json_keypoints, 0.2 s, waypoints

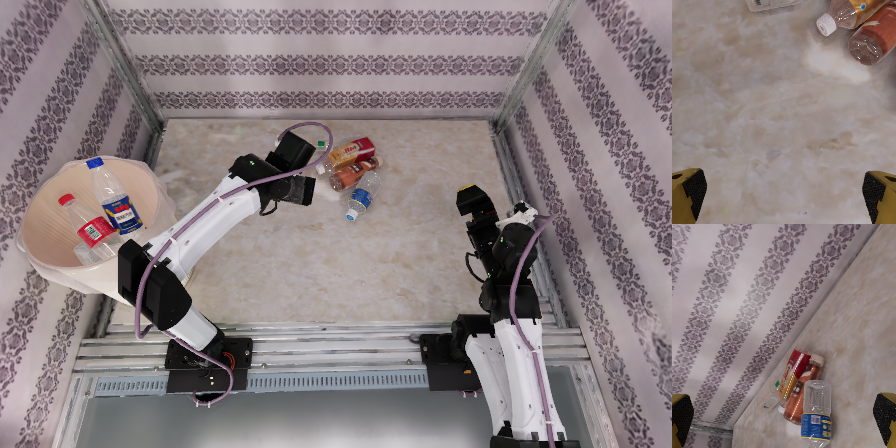R 258 -297 263, 98 6 -18, -12 -50 -85, 93. L 337 116 223, 58 0 -82, -17 -98 -12, 80. Camera -181 25 950, 49 -3 -87, -3 -100 2
{"right": {"points": [139.9, -304.0, 284.5, 264.8, -268.4, 311.3, 250.8, -325.2, 214.9]}, "left": {"points": [268.0, 116.4, 320.9, 328.8, 67.3, 217.0, 346.0, 164.9, 229.0]}}

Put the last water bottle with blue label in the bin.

{"right": {"points": [139.6, -303.6, 284.0, 264.5, -268.1, 311.0, 250.5, -324.9, 214.5]}, "left": {"points": [293.3, 60.8, 289.7, 343.9, 3.0, 184.9, 371.5, 98.1, 192.9]}}
